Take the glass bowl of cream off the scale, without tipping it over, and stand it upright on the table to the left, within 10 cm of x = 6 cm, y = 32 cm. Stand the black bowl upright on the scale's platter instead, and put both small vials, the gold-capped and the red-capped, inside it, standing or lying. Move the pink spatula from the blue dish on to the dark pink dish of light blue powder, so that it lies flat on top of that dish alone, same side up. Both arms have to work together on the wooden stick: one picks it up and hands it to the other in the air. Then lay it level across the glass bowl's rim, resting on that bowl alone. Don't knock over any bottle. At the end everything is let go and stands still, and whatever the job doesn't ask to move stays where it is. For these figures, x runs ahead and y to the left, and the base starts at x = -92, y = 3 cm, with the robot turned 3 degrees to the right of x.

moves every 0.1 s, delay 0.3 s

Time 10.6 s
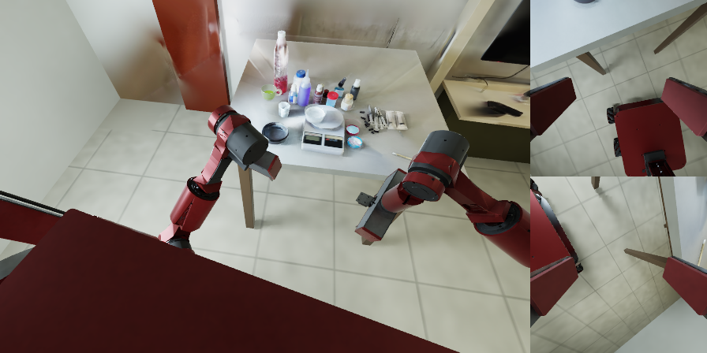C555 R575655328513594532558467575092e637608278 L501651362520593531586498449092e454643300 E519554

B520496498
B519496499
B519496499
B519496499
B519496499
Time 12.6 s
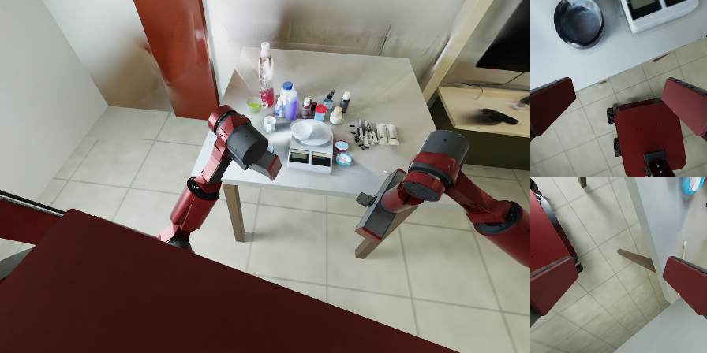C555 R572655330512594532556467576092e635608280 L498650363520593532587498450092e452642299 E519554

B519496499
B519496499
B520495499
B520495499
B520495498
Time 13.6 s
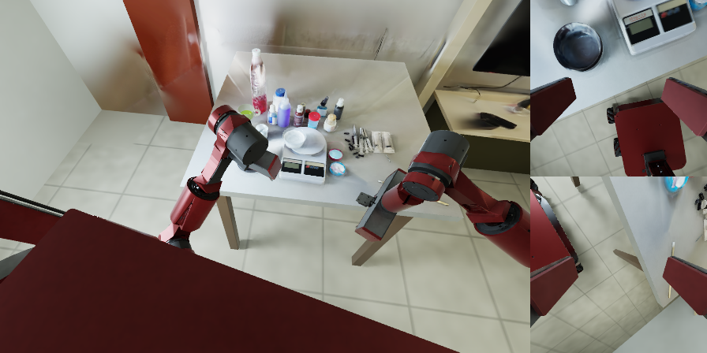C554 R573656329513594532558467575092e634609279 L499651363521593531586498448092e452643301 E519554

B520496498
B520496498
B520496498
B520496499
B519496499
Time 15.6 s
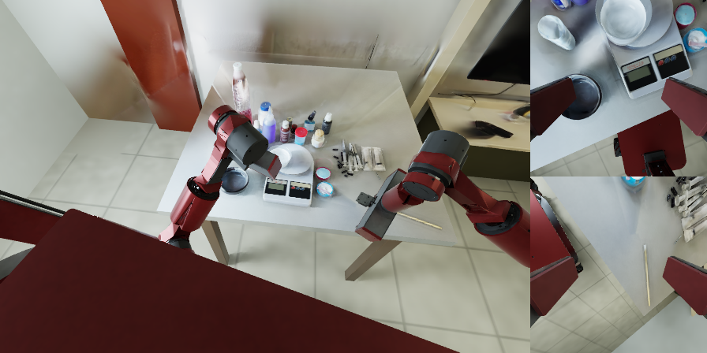C555 R572652330513594532557467575092e634604279 L498647363520593531586498449092e451639301 E519554

B519496499
B519496499
B519496498
B519496498
B520496498
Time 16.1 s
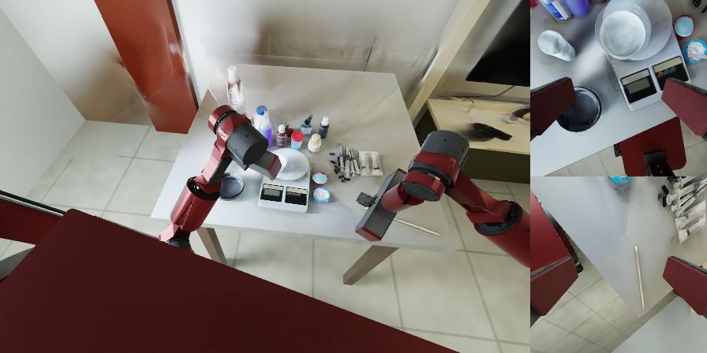C555 R573656330513594532557467575092e635609280 L499652364520593531586498449092e452644302 E519554

B520495499
B520495499
B520495499
B519496498
B519496498
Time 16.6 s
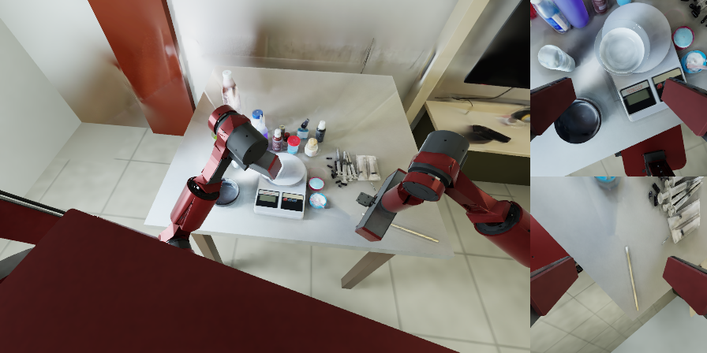C554 R570652328513594532558467574092e632605277 L497648363521593531585498448092e449640301 E519554

B519496498
B519496499
B520496499
B520496499
B520496498
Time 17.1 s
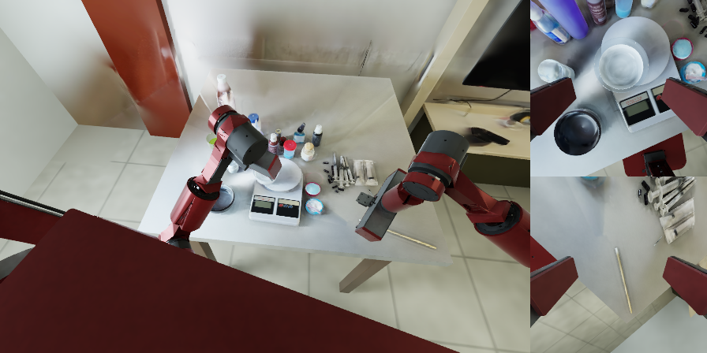C554 R572650333513594532558467575092e633603283 L498645367521593531586498448092e451637305 E519554

B520496498
B519496498
B514497499
B509497500
B505498500
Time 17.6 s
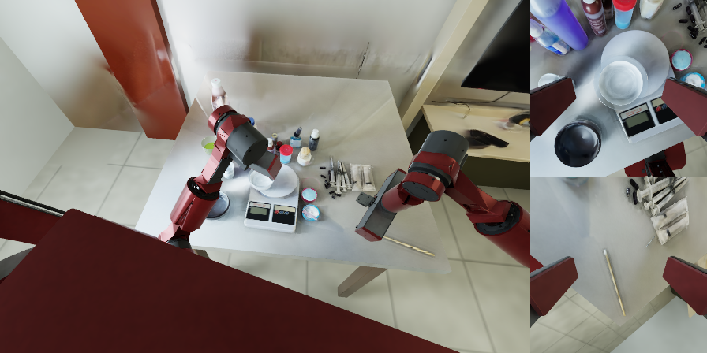C555 R570655329513594532558467575092e632607278 L496650363520593531586498448092e449642300 E519554

hold
hold
hold
hold
L500505499
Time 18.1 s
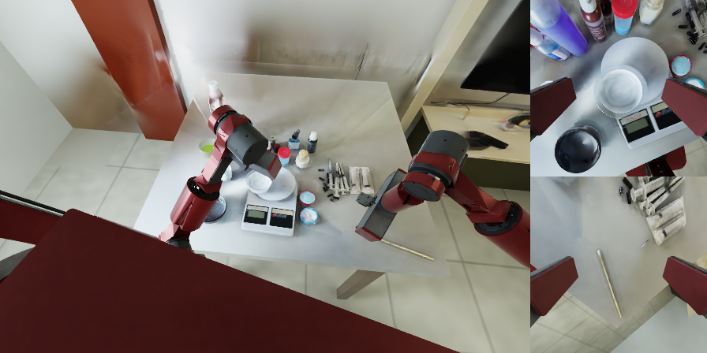C555 R569654327512594532557467575092e632607277 L495650360520593531586498450092e448641297 E519554

L500509499
L500509498
L501508498
L501508499
L500508499
L500507499501500501500
L500504499
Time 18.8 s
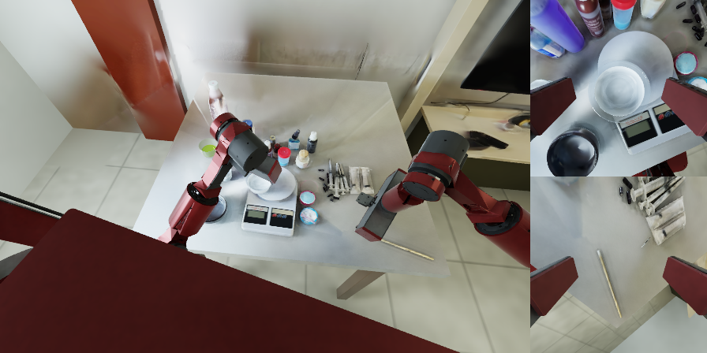C555 R569654327512594532557467575092e632607277 L495654360520593531586498450092e447643295 E519554

L500504500
L500505500
L499505500
L500504500
L500504500
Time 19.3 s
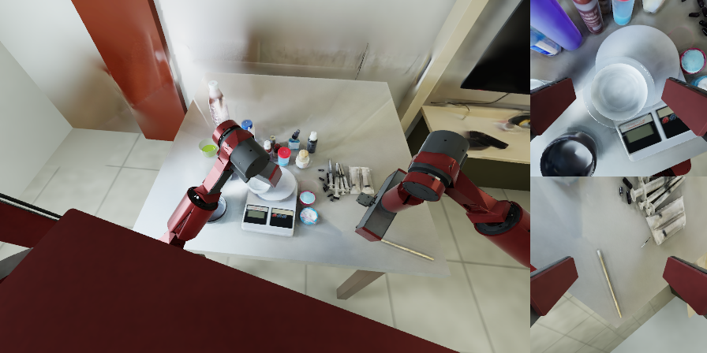C555 R569654327512594532557467575092e632607277 L495657359519593532586500450092e445645293 E519554

L500503500
L500503500
L500503500
hold
L500501499
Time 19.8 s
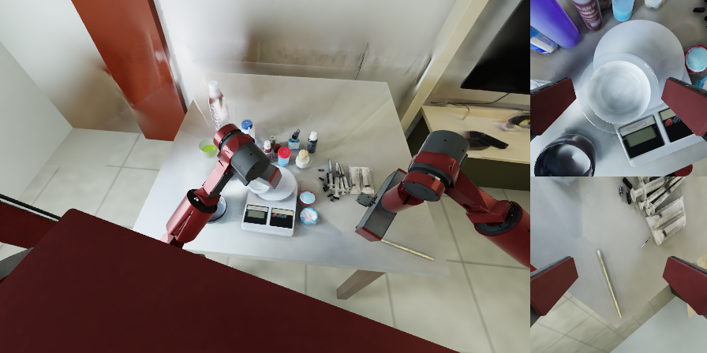C555 R569654327512594532557467575092e632607277 L495659359519593533586500449092e444645292 E519554

L500502500
L500502500
L500502500
L500503500
L500502500
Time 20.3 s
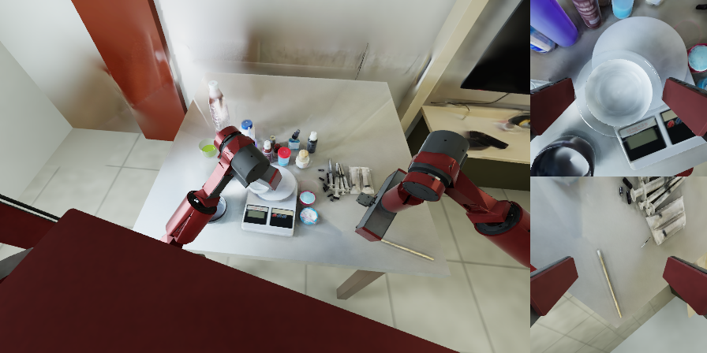C555 R569654327512594532557467575092e632607277 L495660359519593533586500449092e443646292 E519554

L500502500
L500502500
L499502500
L500502499
hold
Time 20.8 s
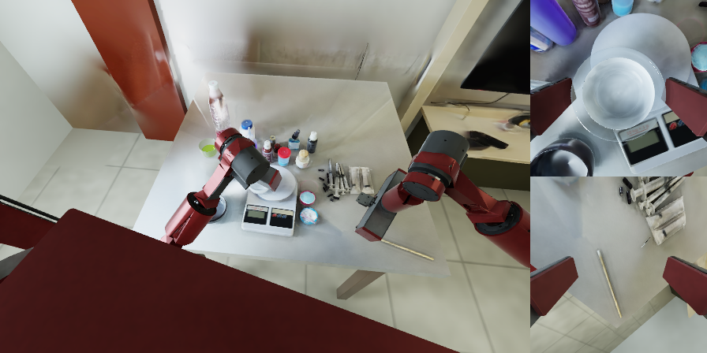C555 R569654327512594532557467575092e632607277 L495662359519593533586500449092e443646291 E519554

hold
hold
hold
L500499500500500500460
L500500500499500500460
L500500500500500500460
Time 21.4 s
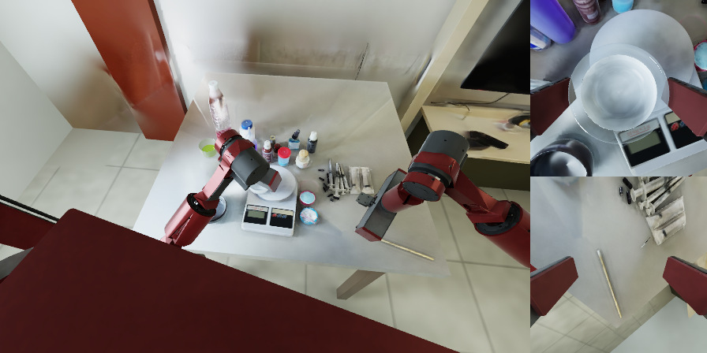C555 R569654327512594532557467575092e632607277 L495663359519593532586500449092e442647291 E519554

L500499500500501500460
L500500500500500500460
L500493501
L500485500
L497476500
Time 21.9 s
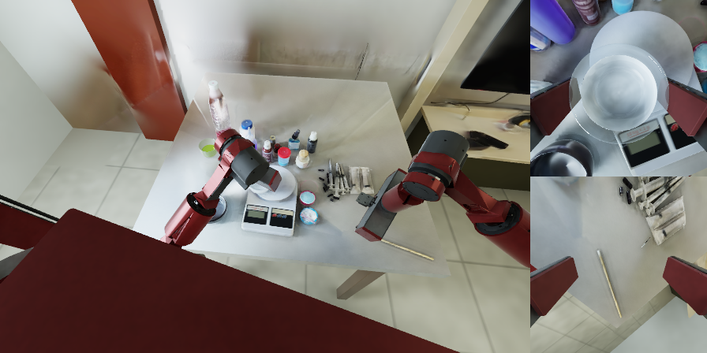C555 R569654327512594532557467575092e632607277 L496663359520593532586499449081e443646291 E519554

L494470501
L480470502
L467472503
L466476503
L469479503
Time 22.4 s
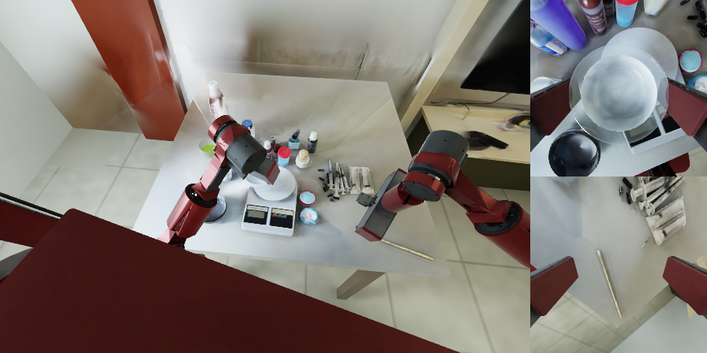C555 R569654327512594532557467575092e632607277 L493652359520593532586499450081e446643295 E519554

L476483502
L482487501
L491493501
L498498501
hold
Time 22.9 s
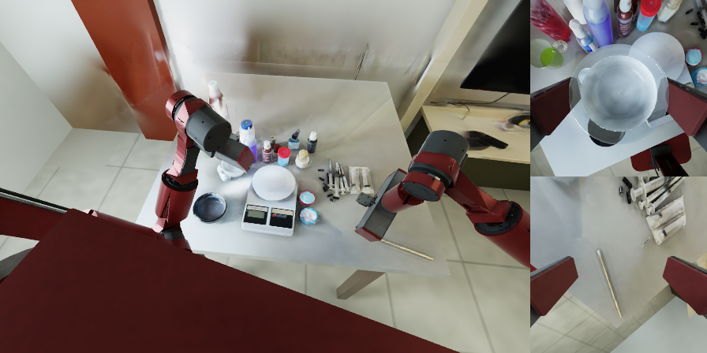C555 R569654327512594532557467575092e632607277 L477641360519593532586499450081e443641303 E519554

hold
L493507501e491504498
L475525505498500500490e468515494
L452545507497500500490e441524487
L432554507497499500490e418527478
L420552503e407521472
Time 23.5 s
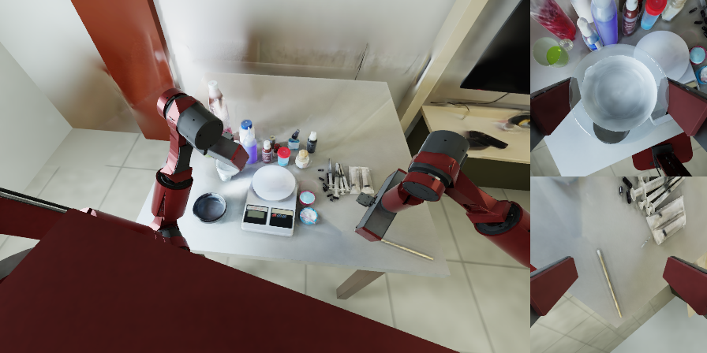C555 R569654327512594532557467575092e632607277 L473643361519593532586499450081e438643303 E519554

L416541500500499501490e403511469
L425526498502500501490e411501471
L440514497502501501490e430494477
L464505498e457493486
L486501498e484496495
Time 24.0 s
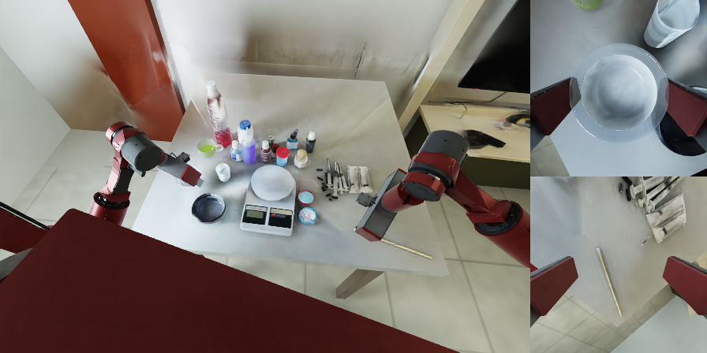C555 R569654327512594532557467575092e632607278 L436666363520593530587497450081e398652291 E519554

L497500500
hold
hold
hold
L500501500
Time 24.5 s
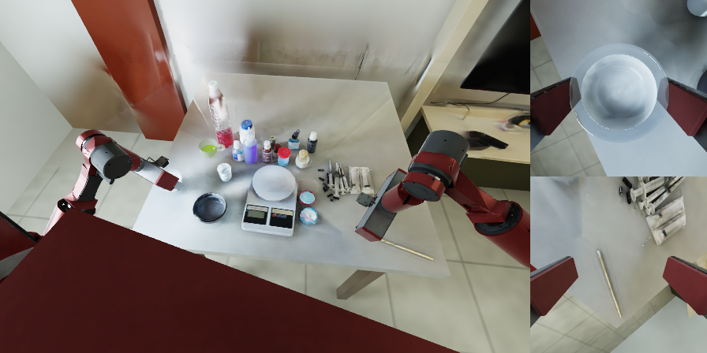C555 R569654327512594532557467575092e632607277 L423668363520593532586499449081e380650286 E519554

L500502500
L500502500
L501502500501500501490
L501503500
L500503500
hold
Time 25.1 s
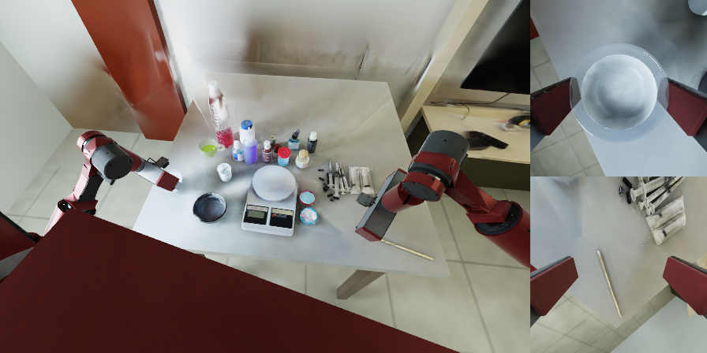C555 R569654327512594532557467575092e632607277 L423669363520593532586499450081e380650285 E519554

L500502500
L500502500
L500502500
L500502500
L500502500
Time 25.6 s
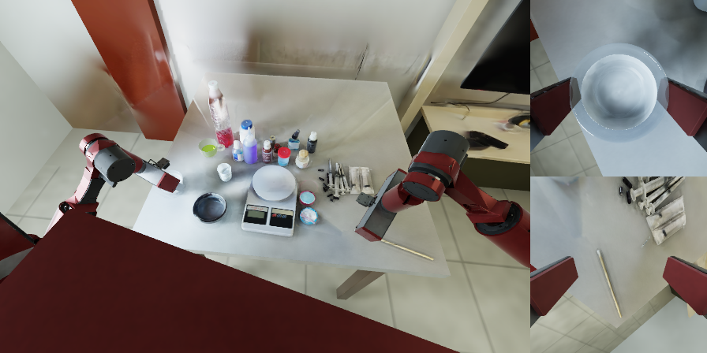C555 R569654327512594532557467575092e632607277 L424670363519593532586500450081e380651284 E519554

Le505501498
Le505501498
hold
hold
hold
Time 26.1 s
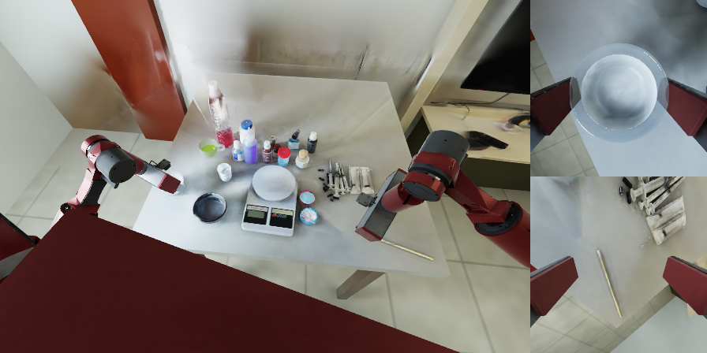C555 R569654327512594532557467575092e632607277 L424672363520593532586500449081e381651283 E519554

L500500500500500500514
L500500500500500500511
L501500500500500500507
hold
hold
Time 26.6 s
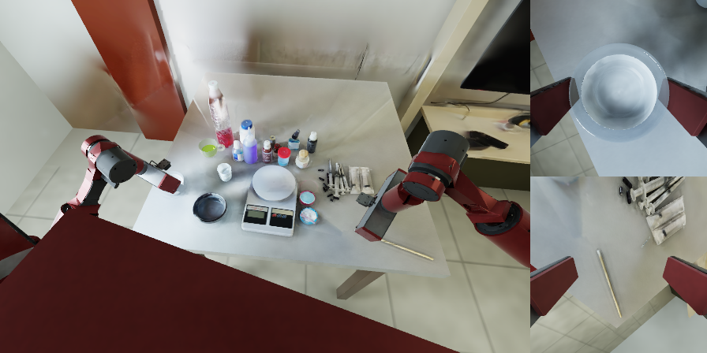C555 R569654327512594532557467575092e632607277 L424672363520593532586499449089e381651283 E519554

hold
L500491500
L500482500
L503471498
L507464495
L511471493
L514480490
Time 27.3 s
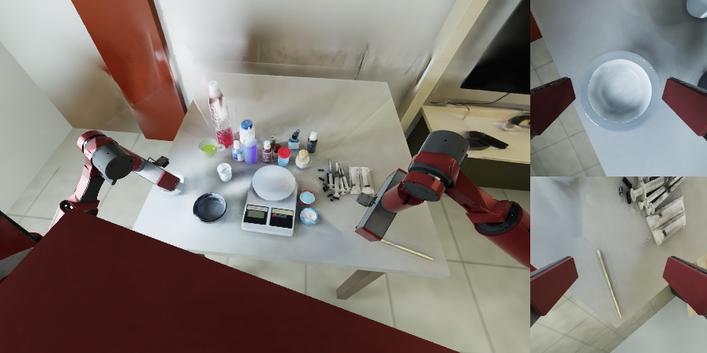C555 R569654327512594532557467575092e632607277 L424666362519593532586500450093e383651286 E519554

L509490494
L502497499
hold
hold
L503501500e499499501
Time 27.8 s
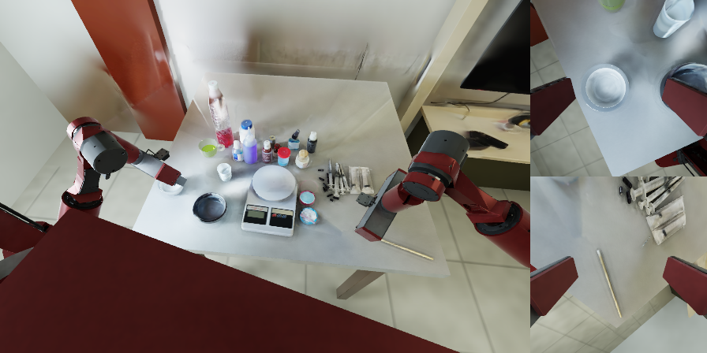C555 R569654327512594532557467575092e632607277 L429655359520592533586500449093e388650295 E519554

L508502498497499498500e497497505
L514504495493498496500e494495510
L519505493491497496500e491493515
L521506490489497496500e489491517
L520507487487496496500e488489518
L518508483486495497500e488488518
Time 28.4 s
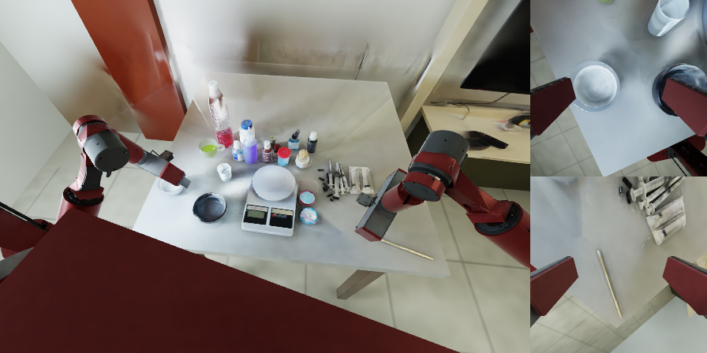C555 R569654327512594532557467575092e632607277 L433657357522594526588493452093e386648297 E519554

L514508481485494499500e488488518
L510507481485494501500e489488517
L506505484488494501500e491489514
L504503487491495501500e493492510
L502501492494497501500e496495506
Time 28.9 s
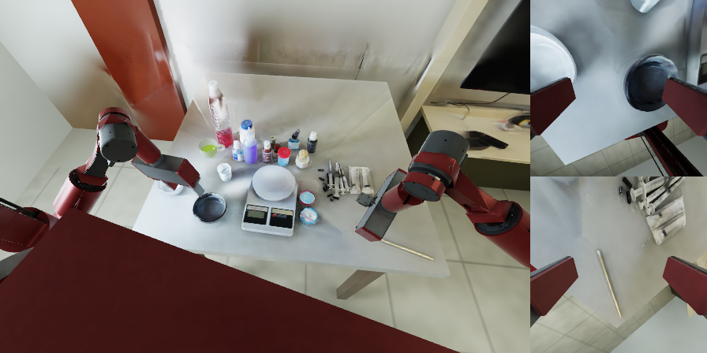C555 R569654327512594532557467575092e632607277 L442662348525597503591477466093e380643306 E519554

L500500497e499498503
hold
hold
hold
hold
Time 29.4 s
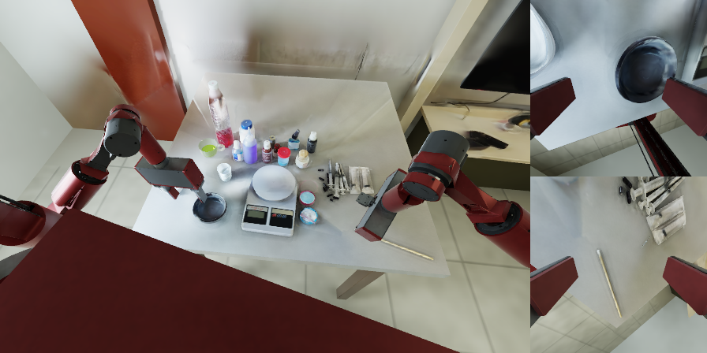C555 R569654327512594532557467575092e632607277 L444663344524597493593475475093e378640311 E519554

L501504501500500500460
L502508502500500500460
L502508501500500500463
L502506501500500500475
L501506501500501500493
L501506500
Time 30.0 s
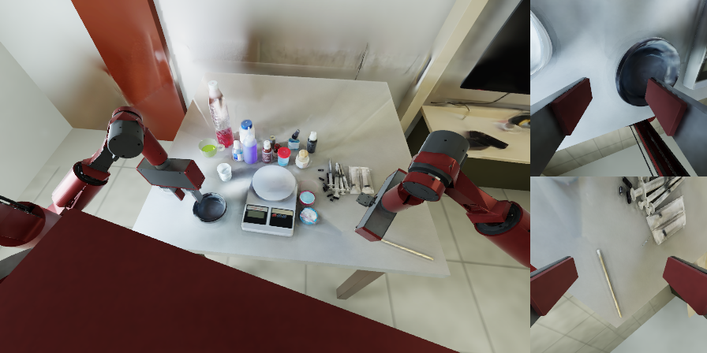C555 R569654327512594532557467575092e632607277 L444665344524597493593475475048e377640310 E519554

L501505499
L501505500
L501505500
L501504500
L501503500
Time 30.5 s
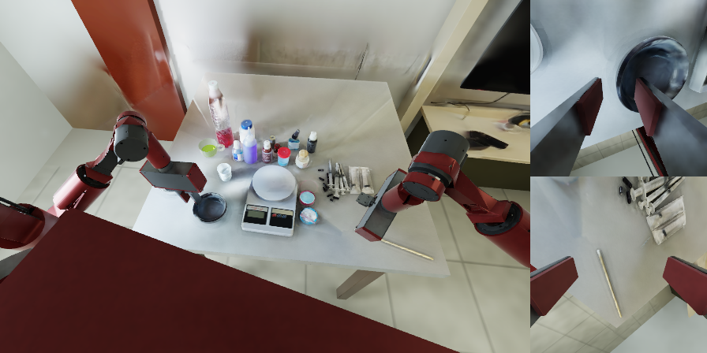C555 R569654327512594532557467575092e632607277 L445669345524597493593475474033e377641309 E519554

L501503500
hold
L501501500
L501502500
L501502499
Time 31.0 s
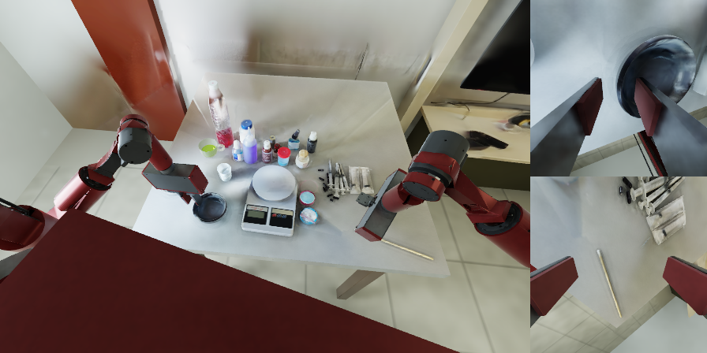C555 R569654327512594532557467575092e632607277 L445671345524597493593475474033e377642308 E519554

L500502500
L500502500
L501502500
L501502500
L501502499
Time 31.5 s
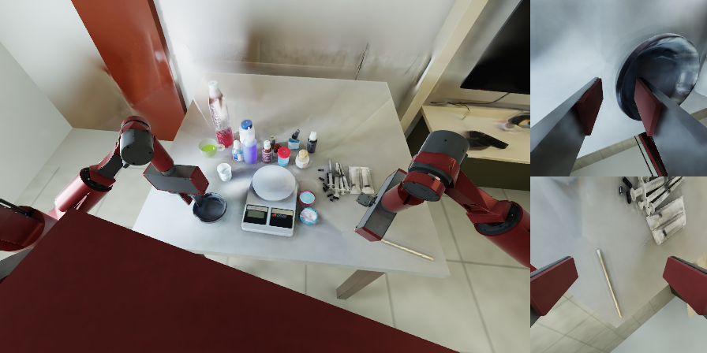C555 R569654327512594532557467575092e632607277 L446672345524597493593475474033e377642307 E519554

L500502499
L500502500
L501502500
L501501500
hold
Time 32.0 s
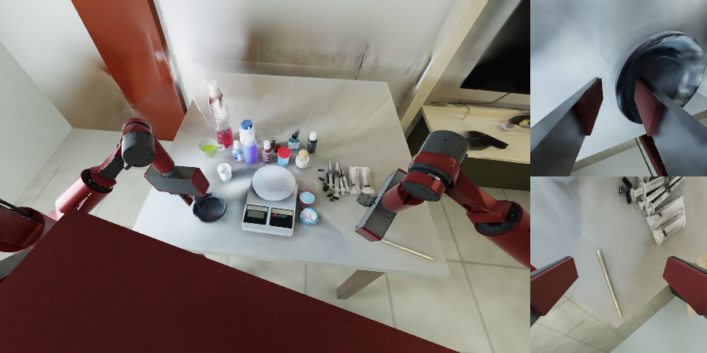C555 R569654327512594532557467575092e632607277 L446673344524597493593475474033e377642306 E519554

hold
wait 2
L500500500501500501467
L500500500501500500467
L500500500500500500491
L499500500500500500492
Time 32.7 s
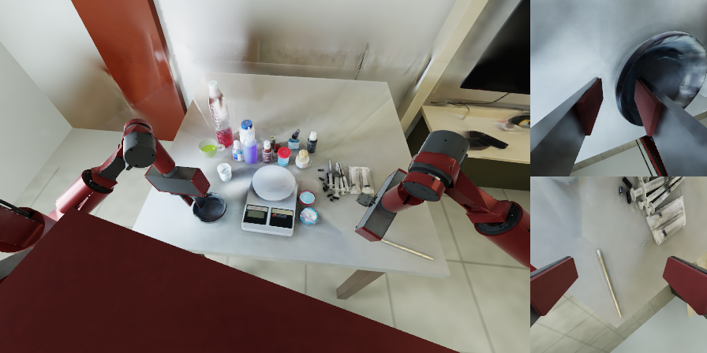C555 R569654327512594532557467575092e632607277 L446674345524597493593475474021e377642306 E519554

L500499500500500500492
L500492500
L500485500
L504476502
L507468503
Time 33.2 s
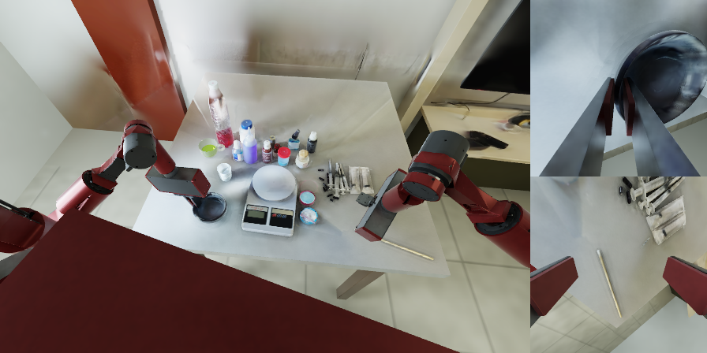C555 R569654327512594532557467575092e632607277 L447673344524597493593475474009e378642307 E519554

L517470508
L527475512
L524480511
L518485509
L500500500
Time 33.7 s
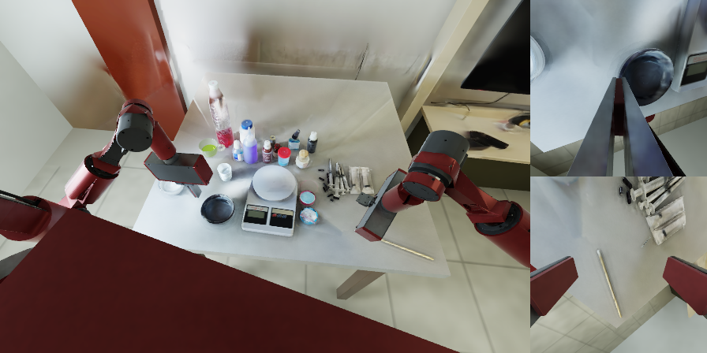C555 R569654327512594532557467575092e632607277 L451660347524597493593475474000e384639316 E519554

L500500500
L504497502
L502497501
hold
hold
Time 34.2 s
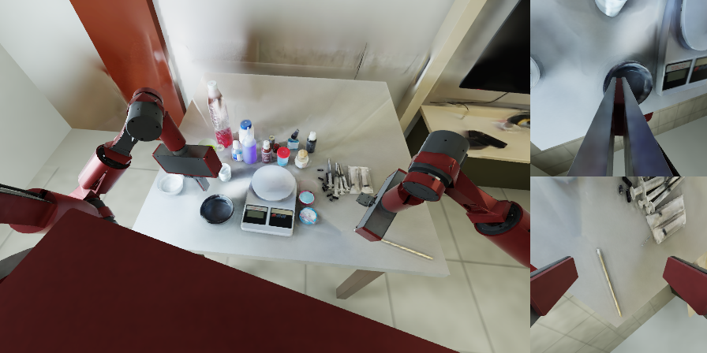C555 R569654327512594532557467575092e632607277 L457656349524597493593475474000e391637321 E519554

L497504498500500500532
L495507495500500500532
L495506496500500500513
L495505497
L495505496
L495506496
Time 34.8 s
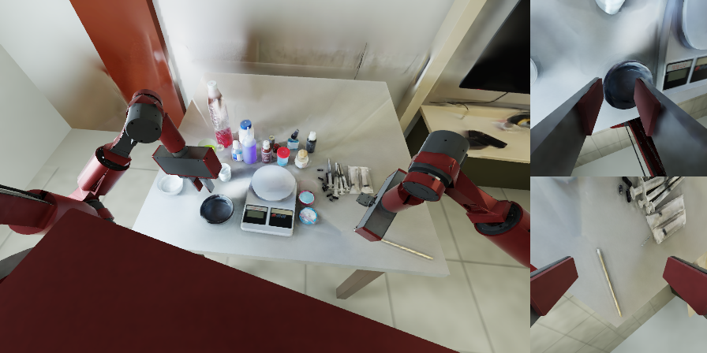C555 R569654327512594532557467575092e632607277 L456658348524597493593475474032e390638320 E519554

L496505497
L496504497
L496504497
L497504497
L497503498
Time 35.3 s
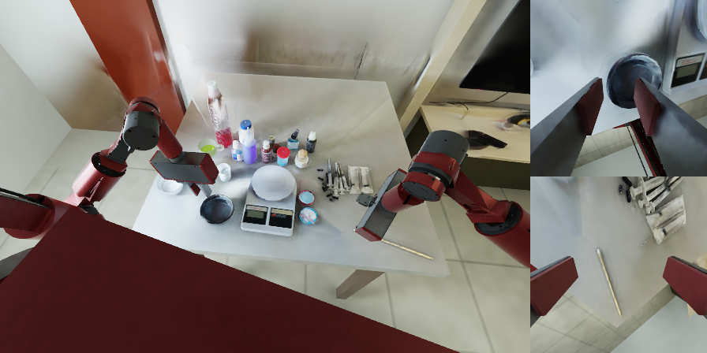C555 R569654327512594532557467575092e632607277 L454661346524597493593475474032e387639317 E519554

L497502498
L498502498
L498502499
L498502499
L498502499
